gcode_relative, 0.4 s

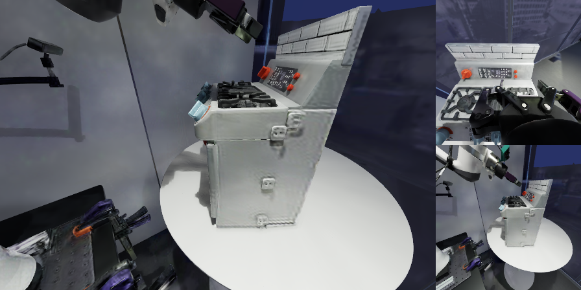R 567 -108 490, 67 -53 -52, -62 -78 0, 88. Camera 266 -362 454, 54 69 -48, 78 -62 -2

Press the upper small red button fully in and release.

M2
